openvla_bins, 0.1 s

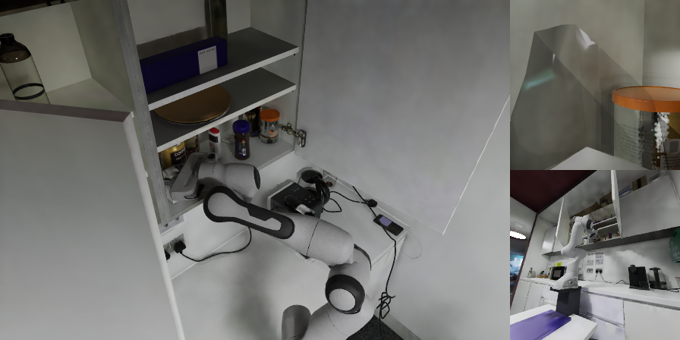R -266 16 1228, -97 -3 26, 22 -63 75, 51. Camera 1584, 0 -77 -64

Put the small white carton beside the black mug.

131 125 124 128 128 128 146
